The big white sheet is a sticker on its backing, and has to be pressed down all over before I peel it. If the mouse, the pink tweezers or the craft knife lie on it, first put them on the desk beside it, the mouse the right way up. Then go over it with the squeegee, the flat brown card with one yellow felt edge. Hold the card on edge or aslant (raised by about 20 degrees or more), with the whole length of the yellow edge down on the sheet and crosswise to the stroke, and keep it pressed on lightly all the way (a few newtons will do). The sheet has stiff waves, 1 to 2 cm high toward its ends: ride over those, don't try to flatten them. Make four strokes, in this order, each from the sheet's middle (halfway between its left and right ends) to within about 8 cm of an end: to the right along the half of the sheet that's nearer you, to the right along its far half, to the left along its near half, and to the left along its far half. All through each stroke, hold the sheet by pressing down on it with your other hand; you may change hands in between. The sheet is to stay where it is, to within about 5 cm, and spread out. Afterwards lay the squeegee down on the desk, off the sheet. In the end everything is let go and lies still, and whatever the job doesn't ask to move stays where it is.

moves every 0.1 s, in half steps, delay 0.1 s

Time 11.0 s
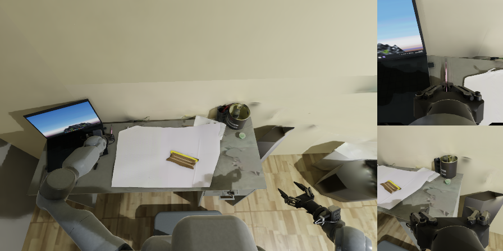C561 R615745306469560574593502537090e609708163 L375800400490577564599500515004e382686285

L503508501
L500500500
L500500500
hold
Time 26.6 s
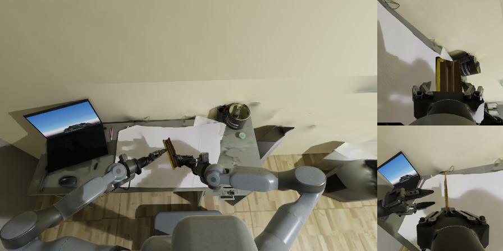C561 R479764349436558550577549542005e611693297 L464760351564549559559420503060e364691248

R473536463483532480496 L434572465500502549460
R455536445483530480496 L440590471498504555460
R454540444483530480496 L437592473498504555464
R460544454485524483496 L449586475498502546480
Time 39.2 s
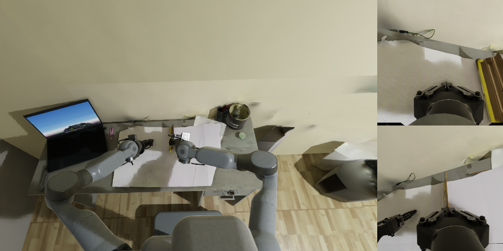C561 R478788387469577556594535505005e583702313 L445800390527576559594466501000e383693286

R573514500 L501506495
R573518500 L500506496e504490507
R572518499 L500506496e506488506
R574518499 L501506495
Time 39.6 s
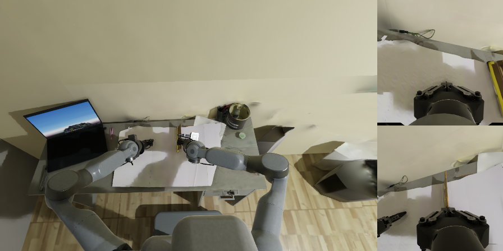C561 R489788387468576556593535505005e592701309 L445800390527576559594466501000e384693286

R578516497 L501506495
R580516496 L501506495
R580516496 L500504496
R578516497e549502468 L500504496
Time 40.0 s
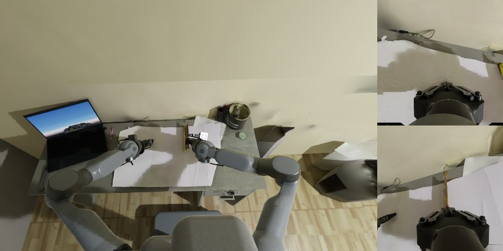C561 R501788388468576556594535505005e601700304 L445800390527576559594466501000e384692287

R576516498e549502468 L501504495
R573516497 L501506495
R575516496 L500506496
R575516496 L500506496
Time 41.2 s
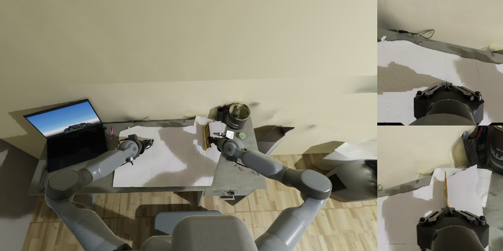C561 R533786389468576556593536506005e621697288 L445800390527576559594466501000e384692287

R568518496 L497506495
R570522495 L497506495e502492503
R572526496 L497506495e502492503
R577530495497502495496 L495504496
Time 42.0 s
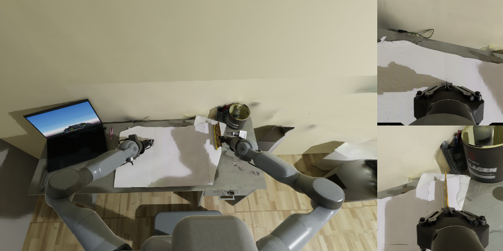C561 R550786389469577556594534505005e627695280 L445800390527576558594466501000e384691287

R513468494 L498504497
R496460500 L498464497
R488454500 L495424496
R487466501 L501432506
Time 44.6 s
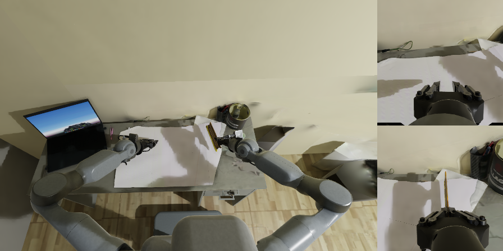C561 R536775380458575551588519544005e629690279 L453783379539574554590481461032e379681280

R413484438520436479496 L556446433519564519500
R411484439520434479496e481460526 L554446432517564520500
R407484440521434480496e473452533 L553444433518564522500
R412482444523434479496 L554444434520564521500
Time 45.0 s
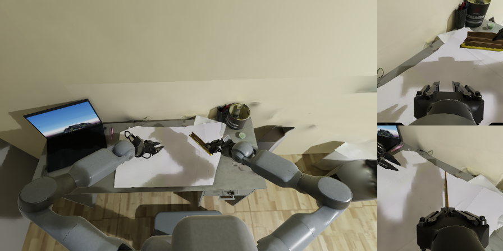C561 R519773368447575540559499580005e626685282 L464771366551575543562502422032e378672276

R411482442521434478496 L554446434519566519500
R411482442521434478496 L555444436519566519500
R419484448517442482496 L545452447518554517500
R432488457515452486496 L540460454514546515500
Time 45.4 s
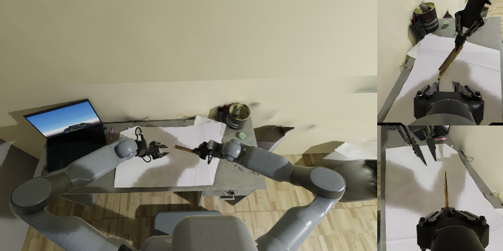C561 R502770356443578525516480597005e618677289 L475759354557577528520520404032e380664275

R453492473512466488496e459458529 L528474465509534511500
R467494480509476492496e466462521 L519480477507522508500e504488500
R486496492506488494496 L507492489503510505500e499500498
L504496495
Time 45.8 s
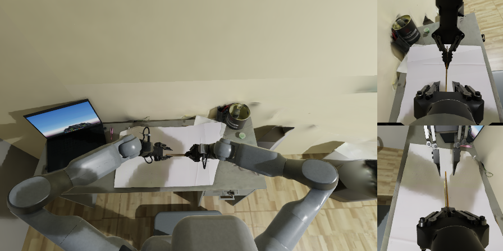C561 R495768352443580520497474597005e612671294 L479755349557579522501526403032e382660275

hold
L499504498
L497504499
L497504499
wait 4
L509516504
L521532508
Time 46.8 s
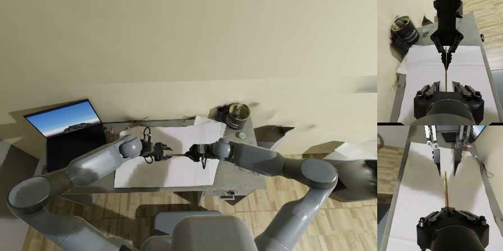C561 R495768352444580520497474596005e612671294 L479756349557579522501526403032e383661277

L535546511
L542552514
L532544511
L524530509
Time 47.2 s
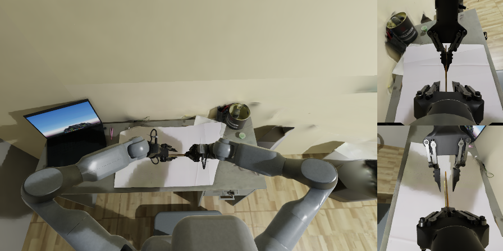C561 R495768352444580520497474596005e612671294 L486766351556580521501525403032e387663283

L514512508501500497467
L507502503501502497467
L502498503502500499478
hold
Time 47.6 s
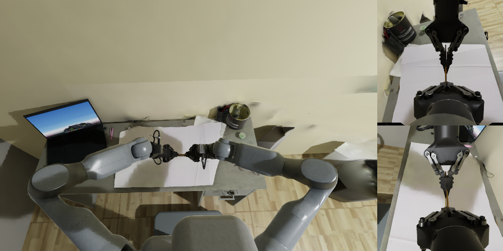C561 R495768352444580520497474596005e612671294 L488768352557579521501526403004e388664286

hold
hold
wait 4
R500500500500500500522
R500500500500500500522
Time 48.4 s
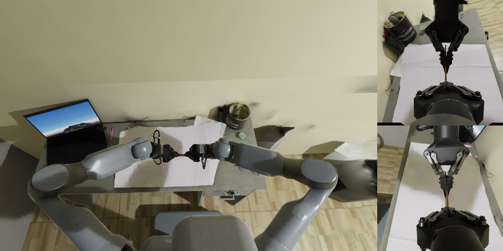C561 R495768352444580520497474596007e612671294 L488768352557579522501526403004e388664286

R500500500500500500518
R500500500500500500505
hold
hold
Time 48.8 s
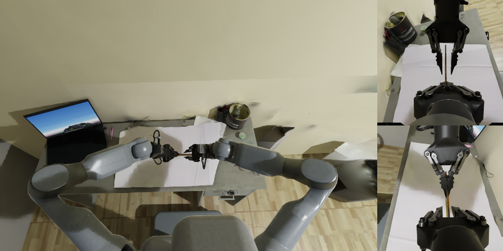C561 R495768352444580520497474596025e613670293 L488768352557579522501526403004e388665286

hold
R511484495
R521470492
R539452488496512505474 L493502497495488496496
R553444484494524509474 L490504495493476492496
R535486488484550517484 L484510489486454485496
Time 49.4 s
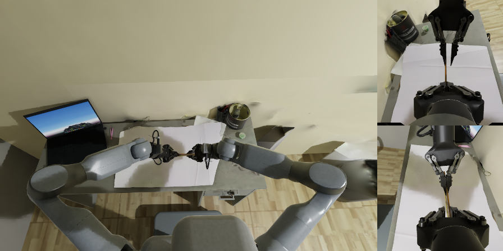C561 R502761350444579523505476597006e617670289 L489767350559577523509523403005e386667284

R510534489477570523495e528540481 L465520493480432482496
R506568482471576522493e511548503 L451532485475424482494
R516580488469578519491 L456524485476422480491
R523588491469580519490 L458516488478422479489
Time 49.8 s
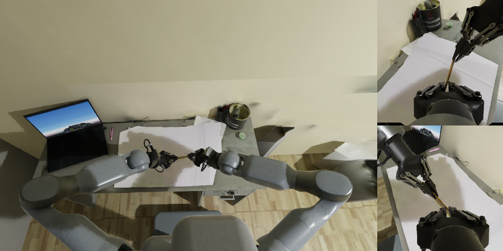C561 R503768350448575541559497581000e621678287 L481771349552574542561503420004e378675277

R495574477471574525500 L477512474478428476500
R490570476472570524500 L481514469477428474500
R489568478472572524500 L478516471475428475500
R488564479475562520500 L480516475478432479496
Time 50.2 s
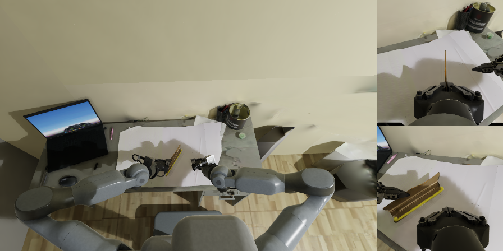C561 R504781349461575554591523534000e617690293 L476774345538574555592478466004e374682271

R486560481478552518500 L481514476480436479496
R491564489486532511500 L490534480486456485496
R492570491491516505500 L496554486492474491496
R498558497497508502500 L497556490495488496496
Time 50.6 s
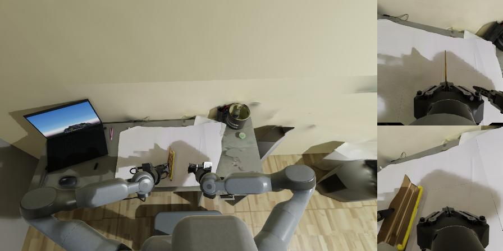C561 R502792347468577555594534507000e610700298 L474779342527576560594465502004e374687273

R500546496 L496550493
R502524499 L499528498
R502510499 L496520493
L493512492
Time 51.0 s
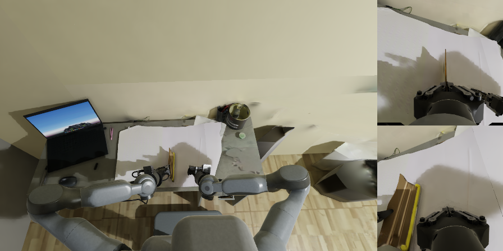C561 R502798346469578555594534506000e609704299 L474784342527575560593464503004e375689275

L493512492
L494512494
L494510494
L492510495
L492510495
R501502502 L490506492
R498506501 L488500488501498502496
R498510501 L487498487504498502496
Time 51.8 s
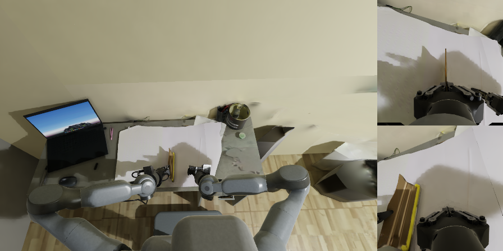C561 R502798347469578555594534506000e608704299 L473784341526575560594465503004e375689274

R497510499 L492498486
R497510499 L498500492
R495508499 L502504496
R498508497 L503506498
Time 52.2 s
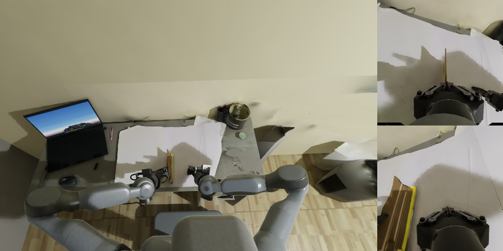C561 R501800347469577555594534506000e608705299 L472784340525575561594466503004e374689273

R500506496 L503506498
R502506496 L502506496
R502506496 L502504496
R501506495 L478504495502502499496
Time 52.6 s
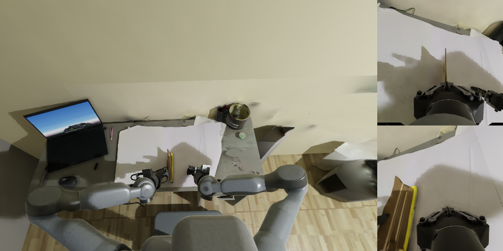C561 R501800347468577556594534506000e607705299 L472784340525575562594465503004e373690271

R502506496 L455504492
R502506496 L439504492501498502496
R502506496 L441502496
R502506496 L440504494503498501496
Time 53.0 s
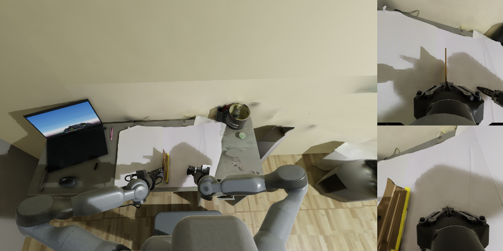C561 R501800347468577556594534506000e607705299 L463784339527573562594465501004e369689262

R502506496 L439504495
R502506496 L439504492503498501496
R502504496 L439504495504498502496
R502504496 L437508496
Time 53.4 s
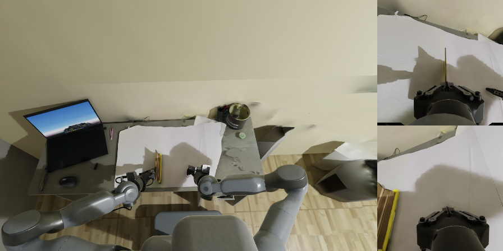C561 R500800347468577556594534506000e607705299 L452784338527571565594465500004e364690248

R502504496 L434508496
R502504496 L430508496501498502496
R502504496 L430508496
R502504496 L430510496
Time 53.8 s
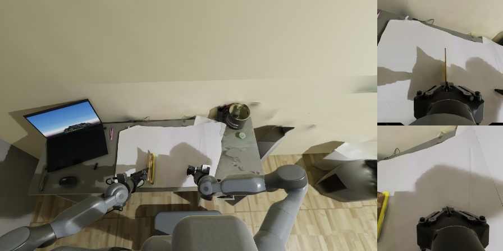C561 R500800347468577556594534506000e607705299 L441784338527570566593464499005e362691235

R504504495 L428508497
R504506495 L423508497
R504506495 L423508497
R502506496 L427506500
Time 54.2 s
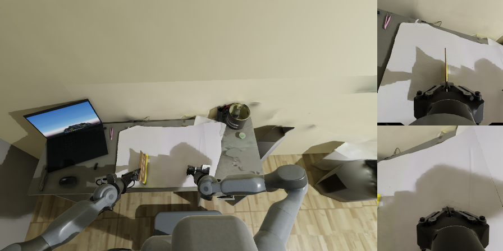C561 R500800347468577555594534506000e607705299 L429784337528570566593464499005e362693224

R502506496 L427506500
R503506498 L429506499
R503506498 L429508499
R503504498 L433508498500496504495
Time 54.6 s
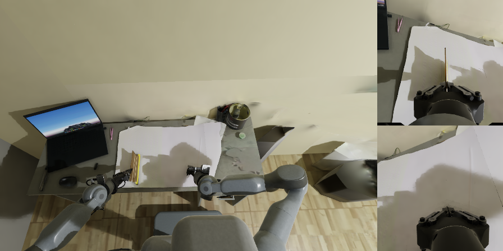C561 R500800347468577555594534506000e607705299 L418784337528570566593464499005e363695216

R503504498 L435508497
R503504498 L437508496
R502504496 L435508497
R502504496 L437508496
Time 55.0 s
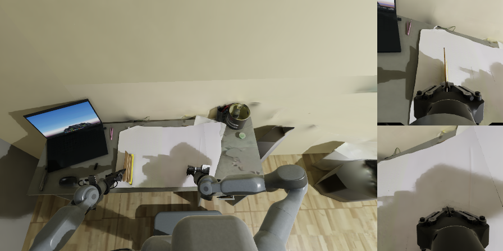C561 R500800347468577555594534506000e607705299 L409784336527570566593464499006e364696211

R503504498 L440506497
R505504497 L444506497
R505504497 L444506497
R503504498 L458506497
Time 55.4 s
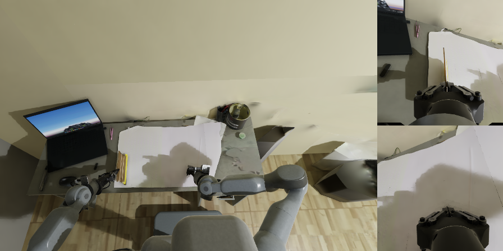C561 R500800347468577555594534506000e607705299 L400784336527570567594465499006e365697209

R503504498 L470506497
R505504497 L479480496
R505502497 L479458496
R503502498 L489458502e504492484
